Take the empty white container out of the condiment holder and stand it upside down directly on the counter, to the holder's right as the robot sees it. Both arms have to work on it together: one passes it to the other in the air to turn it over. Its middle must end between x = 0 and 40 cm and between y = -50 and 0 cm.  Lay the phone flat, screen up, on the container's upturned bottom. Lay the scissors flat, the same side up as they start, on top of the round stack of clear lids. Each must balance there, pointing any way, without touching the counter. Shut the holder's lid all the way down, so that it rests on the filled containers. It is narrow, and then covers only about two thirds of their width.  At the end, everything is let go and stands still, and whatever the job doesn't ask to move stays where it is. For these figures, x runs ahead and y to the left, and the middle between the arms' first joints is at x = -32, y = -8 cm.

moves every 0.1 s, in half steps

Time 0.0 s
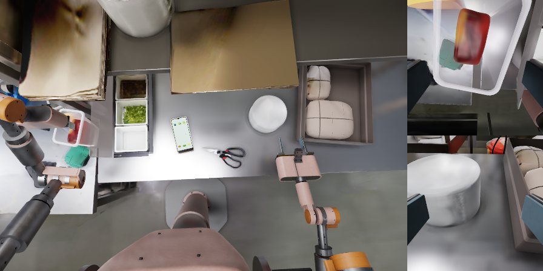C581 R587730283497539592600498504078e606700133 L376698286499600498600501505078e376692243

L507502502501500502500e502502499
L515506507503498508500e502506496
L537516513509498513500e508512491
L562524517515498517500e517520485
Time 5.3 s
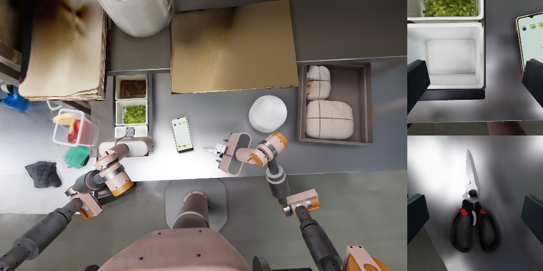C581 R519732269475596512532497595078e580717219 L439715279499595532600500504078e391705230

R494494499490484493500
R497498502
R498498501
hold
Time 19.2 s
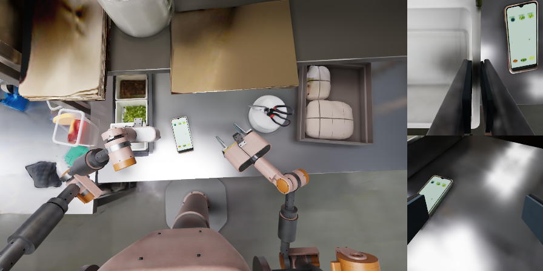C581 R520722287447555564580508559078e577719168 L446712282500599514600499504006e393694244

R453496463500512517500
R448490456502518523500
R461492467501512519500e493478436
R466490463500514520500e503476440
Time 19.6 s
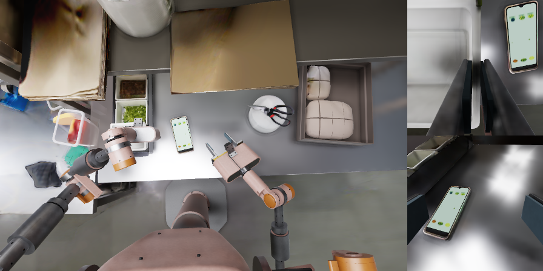C581 R512720280447546571584520549078e572714152 L446712282500599514600499504006e393694244

R461480457502520523500
R461476447500520527500
R469466451501520529500e489448414
R482466456501522529500e502450424
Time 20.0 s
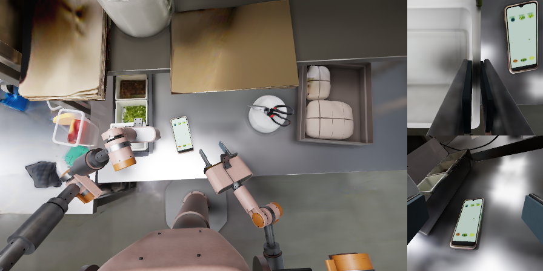C581 R506714272451535580586537536078e570704136 L446712282500599514600499504006e393694244

R492466462503522528500
R498470470503520528500
R502476476501522529500
R504482482501522529500
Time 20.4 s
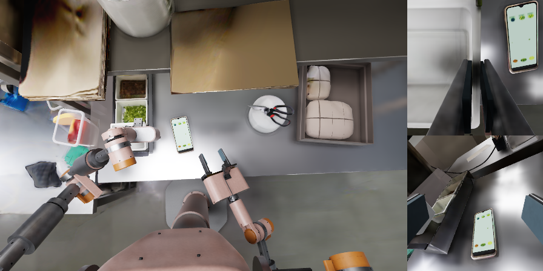C581 R506707267459523588581554524078e569695124 L446712282500599514600499504006e393694244

R503484483501520529500
R503486488501522529500
R503490490501522529500
R499496496502512516500
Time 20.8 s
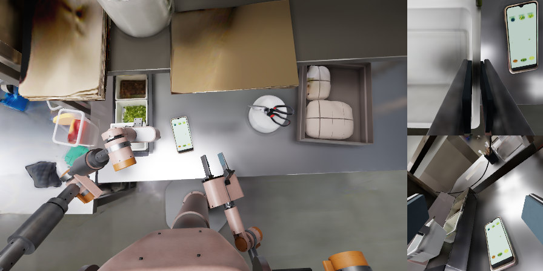C581 R507704265469514594571569513078e567690119 L446712282500599514600499504006e393694244

hold
hold
hold
hold
L534498500500498490495e520506493
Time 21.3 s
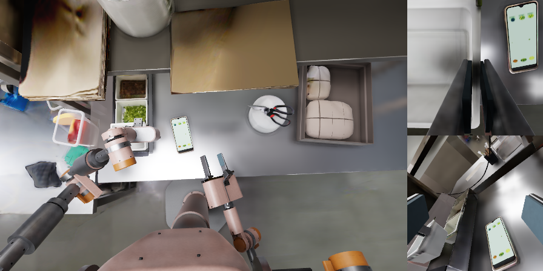C581 R507704264470514594571570513078e567690119 L447712282501599515600498505006e395694243

L620490498503492463495e570522471
L709466498504482435495e623536442
L748432499501472417495e658532418
L734402507497468415495e663514411
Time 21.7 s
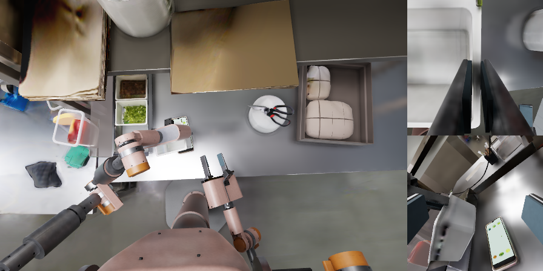C581 R507704264470514594571570513078e567690119 L489702282544588520585453521006e412698236

L677398514496470431495e667504400
L602426514498482457495e670508387
L538470507501494484495e668516377
L507494502e667520373
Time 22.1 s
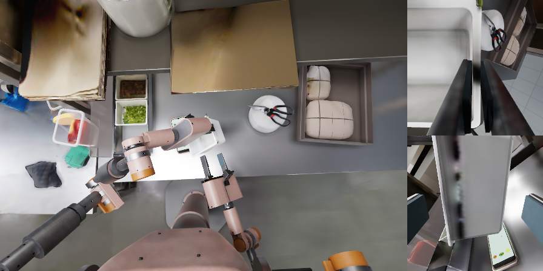C581 R507704264470514594571570513078e567690119 L507690285563574525567432531006e413696238

Le669522371
Le667522370
Le667522370
R499500506498500501500
R497502510498500504500
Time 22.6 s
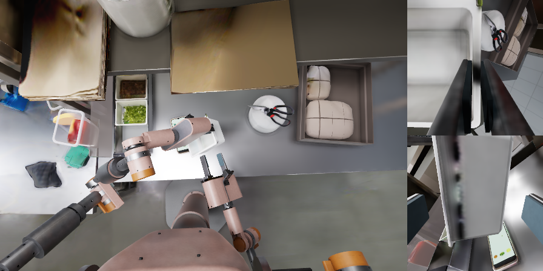C581 R506704265469514594570570512078e566690119 L507690285563574525567433531006e413696238

R498502511
R498502511
R497502512
R495502511
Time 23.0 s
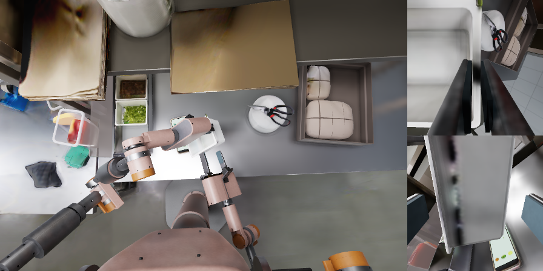C581 R506704267469514594569571512078e565691121 L507690285563574525567433531006e413696238

R498500507
hold
hold
hold
R499502506
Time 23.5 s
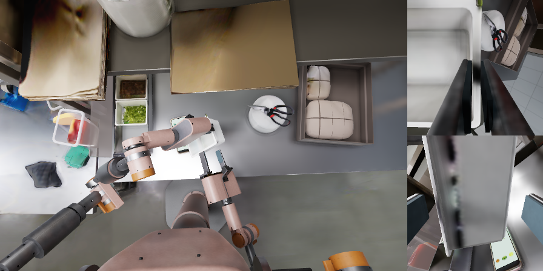C581 R506704268469514594569571512078e564692122 L507690285563574525567433531006e413696238

R499502508
R496504518
R494504522
R495502516
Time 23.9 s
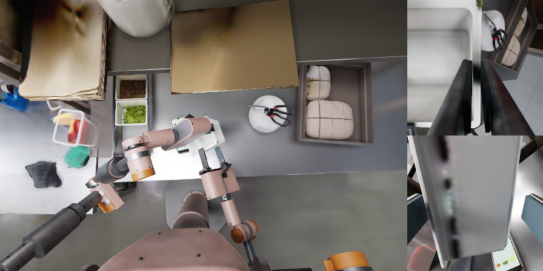C581 R505705271469514594569571512078e562694124 L507690285563574525567433531006e413696238

R495500514
R495502514
R497502512
R497502512
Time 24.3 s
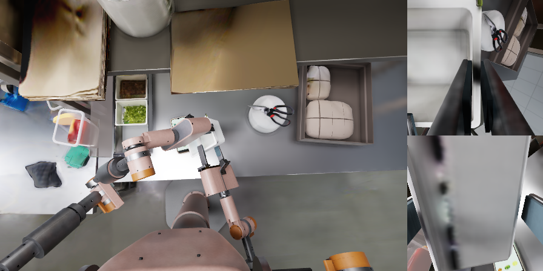C581 R504706274469514594569572512078e560695126 L507690285563574525567433531006e413696238

R498500507
R498500507
R497502510
R498502507500500500494
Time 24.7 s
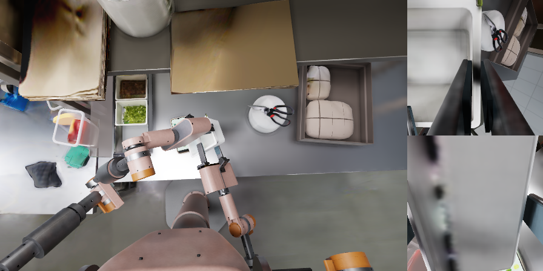C581 R503706275469514594569572512077e559696128 L507690285563574525567433531006e413696238

R500500503500500500494
R500500500500500500488
R500500500500500500488
R500500500500500500488
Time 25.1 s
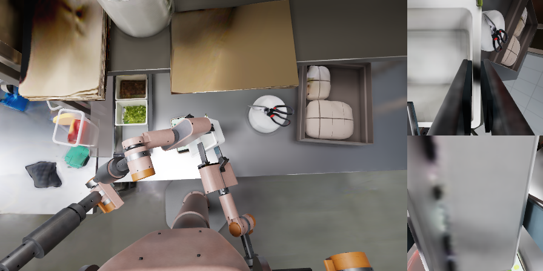C581 R503706275469514594569572512072e559696128 L507690285563574525567433531006e413696238

R500500500500500500494
R500498500500500500494
R500500500500500500494
R500500500500500500504
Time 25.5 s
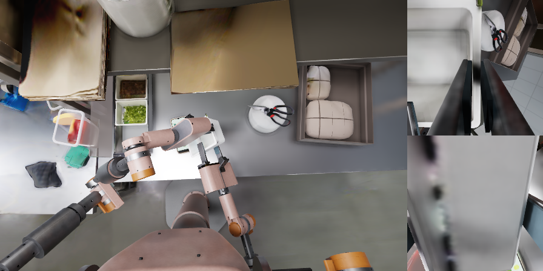C581 R503706275469514594569572511072e559696128 L507690285563574525567433531006e413696238

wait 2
L500500500500500500517
L500500500500500500517
L500500500500500500506
hold
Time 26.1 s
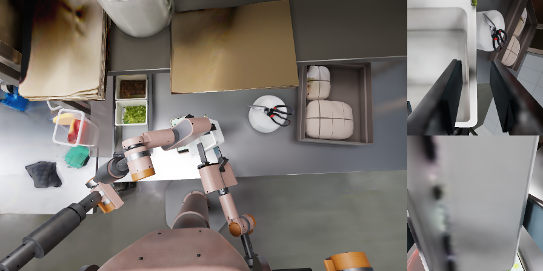C581 R503706275469515594569572511072e559696128 L507690285563574525567433531023e413696238

hold
hold
L492492496500500500514
L484482495500500500514
L488488497e461480531
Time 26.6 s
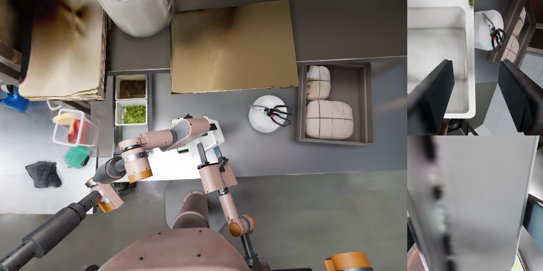C581 R503706275469515594569572511072e559696128 L506688284563574525566432532037e412695239

L493484498e452472543
L489478498
L489472498
L494482499e468472531
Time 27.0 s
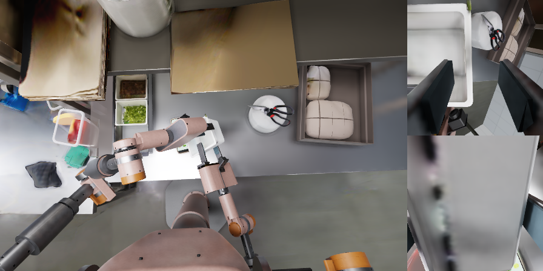C581 R503706275469515594569572511072e559696128 L504684283563574525566432532037e406691245

L498494501e467478526
L497502502
hold
hold
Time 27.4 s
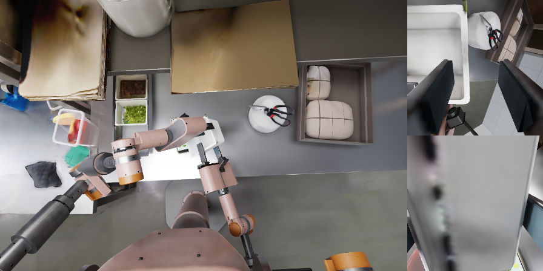C581 R503706275469515594569572511072e559696128 L504683284563573526566432532037e402688248

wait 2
L484508502501502504500e487498502
L443532507503506515500e455496510
L387560516508508531500e415488515
L332580521509512546500e380478519
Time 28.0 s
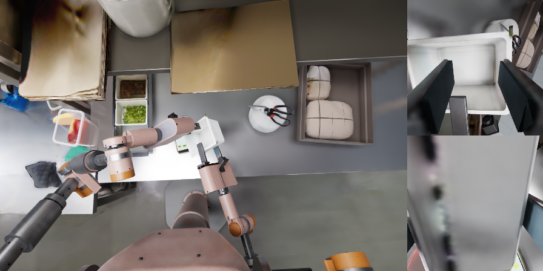C581 R503706275469515594569572511072e559696128 L488692285552582525578443525037e390686250

L288582522507514554500e352464514
L253570515505514561500e336448506
L236550502502516563500e332434494
L234530492497514560500e337426481
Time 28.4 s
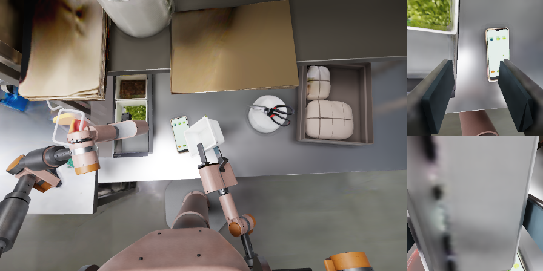C581 R503706275469515594569572511072e559696128 L437705287516596523598481511037e359676250

L251508479493512555500e354424470
L285494471492508546500e378428465
L340486471490504534500e410440469
L403488479495502521500e447462479
